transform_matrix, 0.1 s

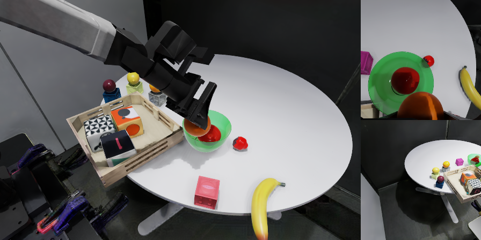R 430 -198 150, 62 -31 -72, -21 -95 23, 67. Camera 126 -430 484, 55 52 -65, 68 -73 0
matrix: 0.757 -0.210 0.619 0.430 -0.009 -0.950 -0.311 -0.198 0.653 0.229 -0.722 0.150; gripper: 0.067

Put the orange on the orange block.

matrix: 0.646 -0.447 0.619 0.412 -0.149 -0.869 -0.472 -0.242 0.749 0.212 -0.627 0.181; gripper: 0.061
